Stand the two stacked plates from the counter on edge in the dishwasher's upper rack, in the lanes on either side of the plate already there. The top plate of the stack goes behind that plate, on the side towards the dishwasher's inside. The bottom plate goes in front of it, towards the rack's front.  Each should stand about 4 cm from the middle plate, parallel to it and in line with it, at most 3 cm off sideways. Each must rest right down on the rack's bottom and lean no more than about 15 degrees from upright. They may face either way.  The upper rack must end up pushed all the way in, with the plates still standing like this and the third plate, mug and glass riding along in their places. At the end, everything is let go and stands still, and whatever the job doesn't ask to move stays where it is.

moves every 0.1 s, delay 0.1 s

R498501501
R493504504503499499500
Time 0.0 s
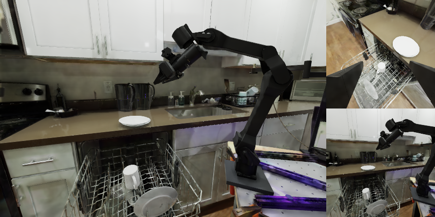C513 R493506397426561529537500593086

R485509510507498499500
R478514515510497498500
R472519518512497497500
R469523522515497496500
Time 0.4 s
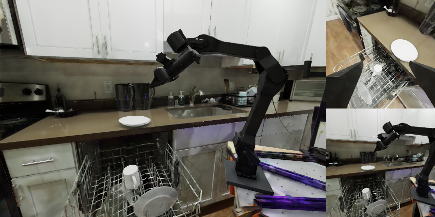C513 R487510401427560533534490594086

R467528524517496496500
R467531525518496495500
R468536525519496494500
R470538526520496493500
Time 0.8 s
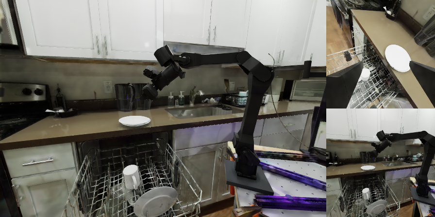C513 R473524412429555544526463589086

R473541525521496493500
R477542523520497492500
R482542520519497491500
R486541518519498491500
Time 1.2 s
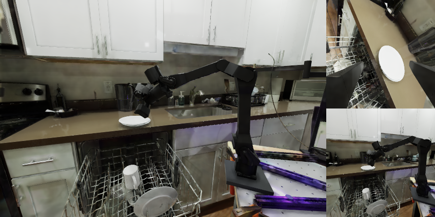C513 R464539420431550553517440578086

R490539516518498492500
R494537514516499492500
R497532511514499493500
R499527508512499493500
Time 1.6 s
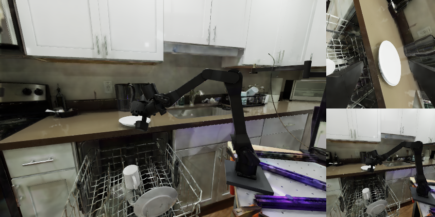C513 R461554426435544562506422562086

R501522506510499494500
R501516504507499496500
R501510503504500498500
R500503501
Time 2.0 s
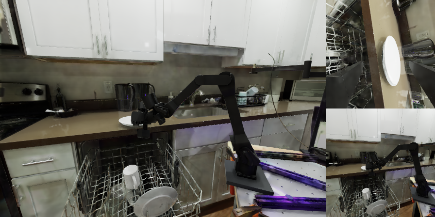C513 R461562429437541566499415552086

hold
hold
hold
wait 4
R497502505500500500460
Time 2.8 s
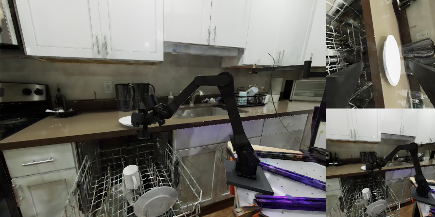C513 R461563429437541567499414552086

R493504509500500500460
R490504511500500500460
R490505510500500500464
R493503506500500500485
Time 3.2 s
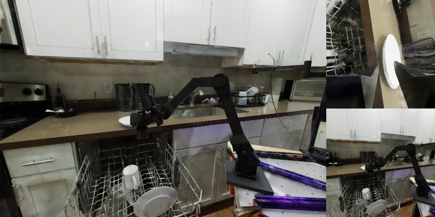C513 R459564432438541567500414552024

R493502506500500501493
R491504508499499501507
R490504511
R491505511
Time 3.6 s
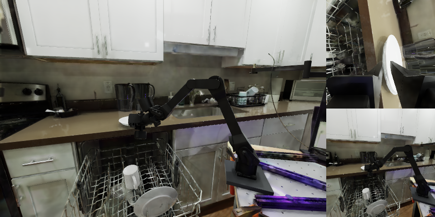C513 R456566435437541566500415552014

R494503507
R493503506
R491504508
R492506509
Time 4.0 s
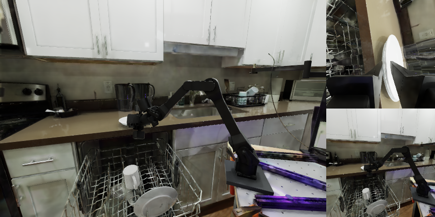C513 R453568439437541566500415552014

R494504507
R494503505
R497501503
hold
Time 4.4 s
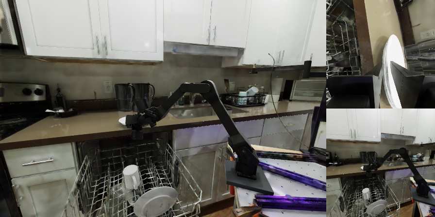C513 R450569441437541566500415553014

R499500499500500500486
R500501499500500499486
hold
hold
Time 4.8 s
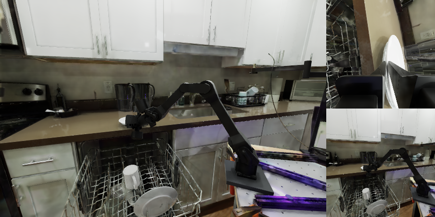C513 R450569442437541566500415552003

hold
R500486498494499498497
R501471498488497496497
R502455493486496495497
R504448489486496496497
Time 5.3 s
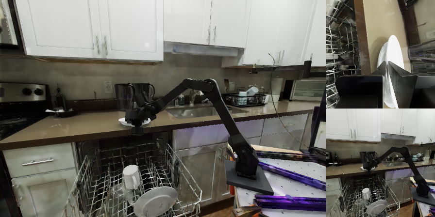C513 R451563441438551560494421561003

R508448480486496495497
R512448473486496495497
R517453465486496495497
R519458460486496496497
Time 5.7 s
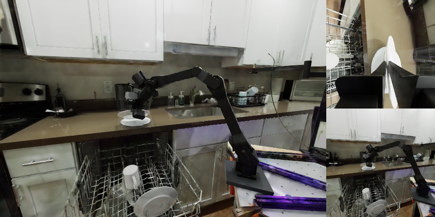C513 R454544432440566545485436575003

R521461457486497496497
R522463456486497495497
R521463455486496497497
R521463455487496500497
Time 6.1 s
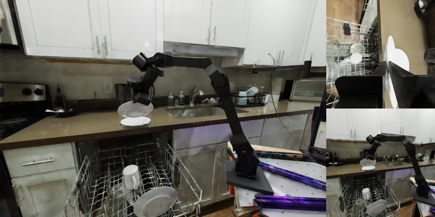C513 R462529415443578528478453586003

R513476473493497501497
R505490491
R500499502
hold
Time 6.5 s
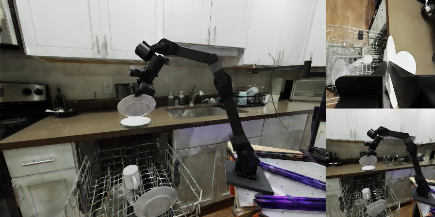C513 R466522405443580518475462589003

R500496500
R501497500
R500498499
hold
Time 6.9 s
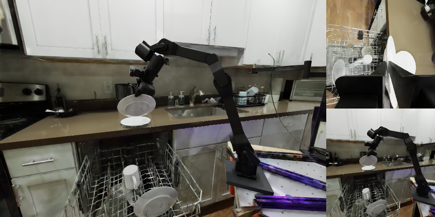C513 R466521405442580519475461589003

hold
hold
hold
R499503499499500500497
R497511495497500499497
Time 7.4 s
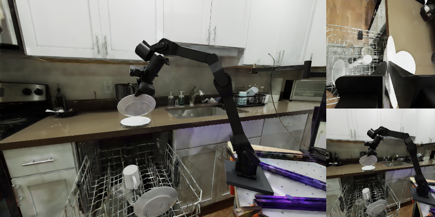C513 R466521406442579519475461589003

R496524490493500498497
R495536485490500496497
R496546480487500495497
R499553476486500494497
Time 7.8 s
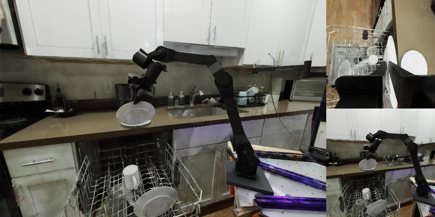C513 R465532401446583511474471592003

R503559472484500493497
R508563468483500492497
R514563466483501492497
R520560465483502492497
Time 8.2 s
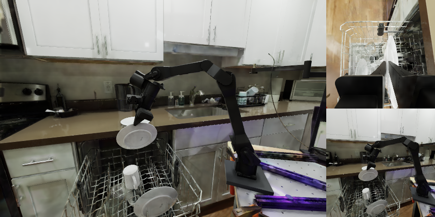C513 R467556389454589493474494596003

R525557466484502491497
R528551467485502491497
R528544471487502492497
R527536475489502492497
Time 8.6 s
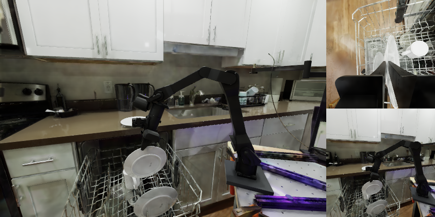C513 R477578376464590475477517596003

R521525481492502494497
R513514489496501497497
R505505496
hold
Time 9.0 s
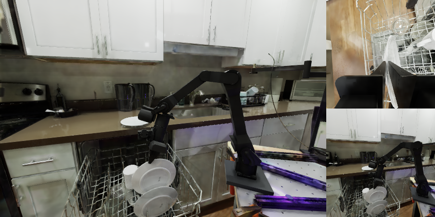C513 R484586369469590468481527594003

hold
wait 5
R500506501
R500512502
R500516503
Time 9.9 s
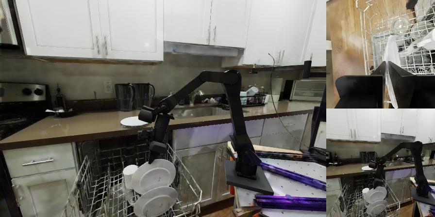C513 R484587370469590468481527594003

R501516503
R500516503
R499515503
R500515503
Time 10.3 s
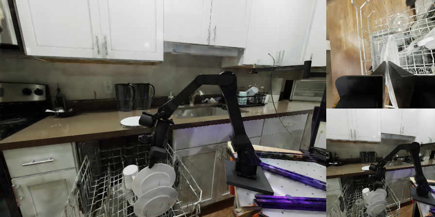C513 R484593371469590468481527594003

R500515503
R500515502
R499515503
R500516503
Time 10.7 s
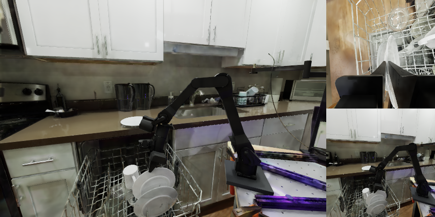C513 R484599372469590468481527594003

R500515503
R501515502
R500515501
R500516501
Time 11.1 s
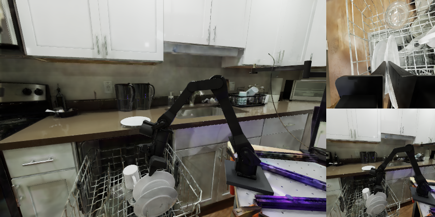C513 R484605373469590468481527594003

R500516502
R501515501
R500514501
R500514500
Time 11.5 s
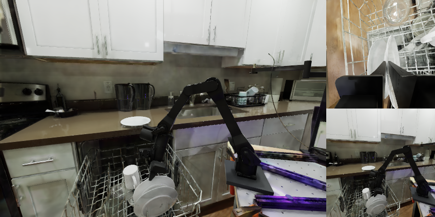C513 R484611373469590468481527594003

R501510500
R501504500
R500500500500500499514
R500501500500500499513
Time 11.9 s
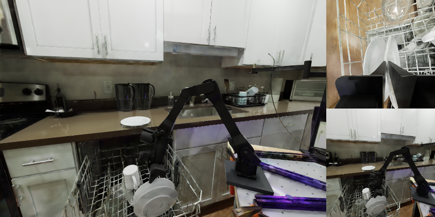C513 R484613374469590468481527594003

R500501500500500500512
hold
hold
hold
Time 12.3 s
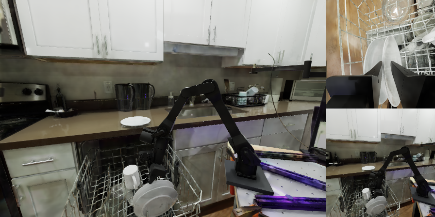C513 R484613373469589468481527594016

hold
R501488499
R501476500
R500459500
R498449501
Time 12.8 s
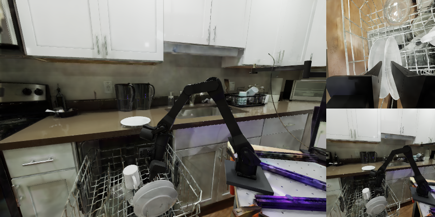C513 R484607373470590468481528594016

R498466501
R500489500
hold
hold
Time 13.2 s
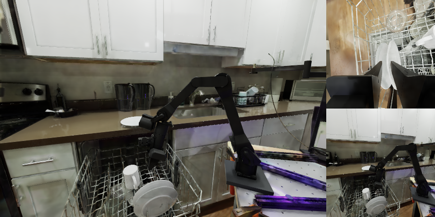C513 R484597374469590468481527594016

hold
R498500503501499501500
R494500511506497505500
R488500523512495510500
R483498535519493514500
R480494545525492517500
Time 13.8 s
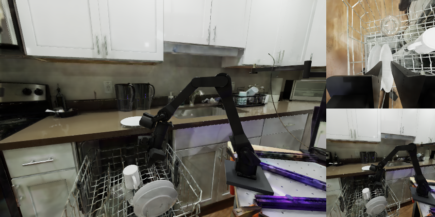C513 R480597380463590476474515596016

R479490553530492518500
R480483560534492517500
R484477563537493515500
R489472564539496513500
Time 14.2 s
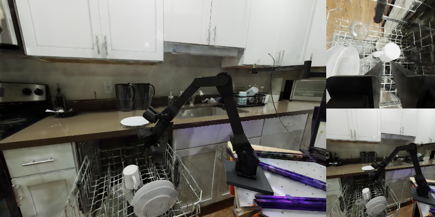C513 R472592402443582507465468588016

R495466564539499511500
R502464560538501508500
R507464554535503505500
R510466545531504503500
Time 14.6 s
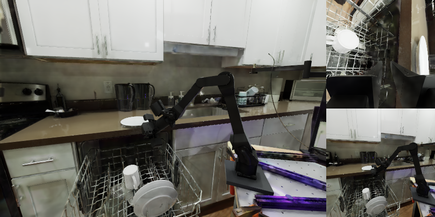C513 R471578430433557548471421553016

R512470536525505501500
R511477526518505500500
R507485515511503500500
R503493505505501500500
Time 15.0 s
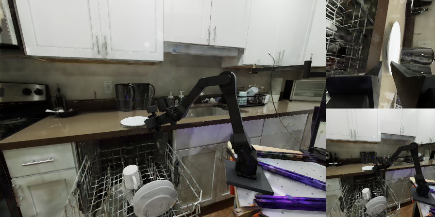C513 R475568441436541565473409531016

hold
hold
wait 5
R495502504
R493504509
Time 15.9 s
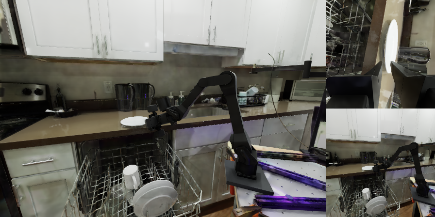C513 R475568441436540565473408530016

R491506511
R491505511
R490505511500501499500
R493503508
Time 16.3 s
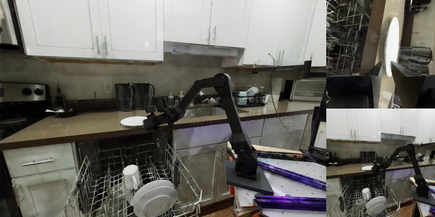C513 R472570446436540565473409530016

R493504507
R491505509
R490506510
R492504508
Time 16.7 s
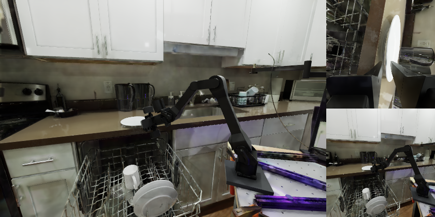C513 R469572449437541566473409531016

R495504506
R495503505
R497502503
hold
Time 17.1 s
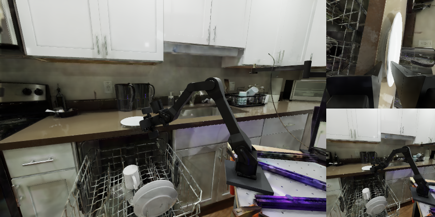C513 R466573451437541566473409531016

R500500500500499500484
R499500499500499500484
hold
hold
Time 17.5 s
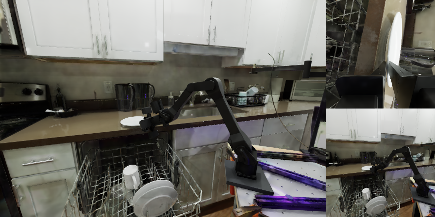C513 R466573451436541565473409531003

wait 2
R500486498492501498498
R501471498485501496498
R503456494482501496498
R503450489482501497498
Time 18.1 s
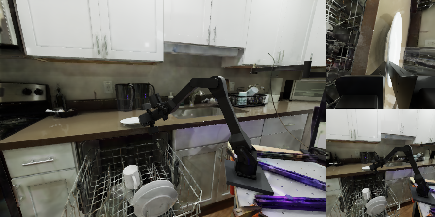C513 R467567450439552560469415543003

R506447480482502497498
R508447472482501497498
R512453463482501496498
R514457458483501496498
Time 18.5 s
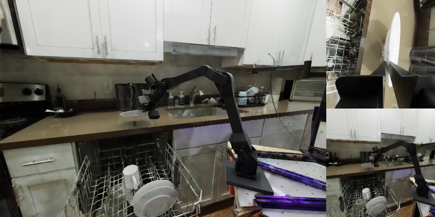C513 R469548441444569546466430563003

R515462454483501497498
R515464454482502497498
R515464454482502497498
R515464453482501496498
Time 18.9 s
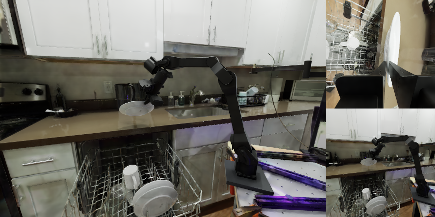C513 R475533423449581528464450579003

R509479471489500498498
R504492491497500500498
R500500502
R500499502
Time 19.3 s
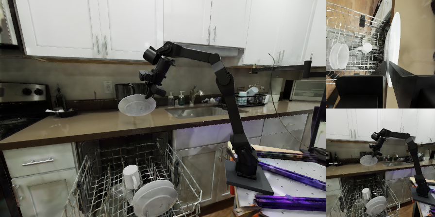C513 R477525414451585518464461585003

R500498500
hold
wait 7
R499504492497500499498
R497517471491500496498
